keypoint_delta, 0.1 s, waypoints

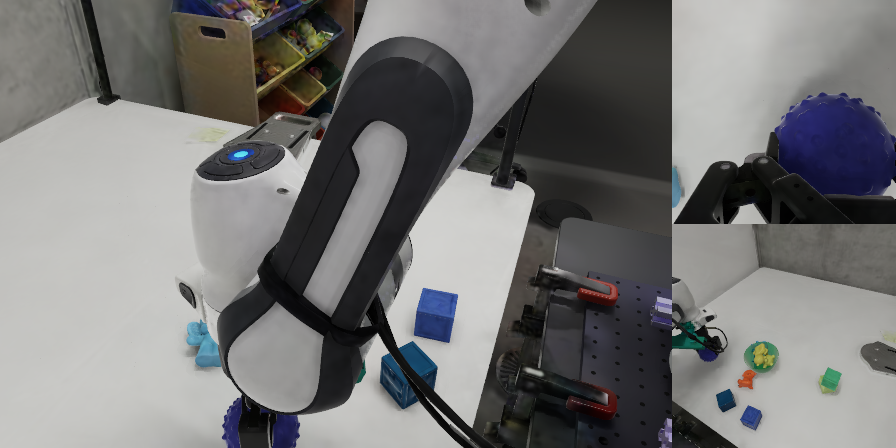R -78 552 370, -1 100 -1, 1 -1 -100, 75. Camera 640, 0 59 81, 100 0 0

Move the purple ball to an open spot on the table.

R482513486502501459504501539
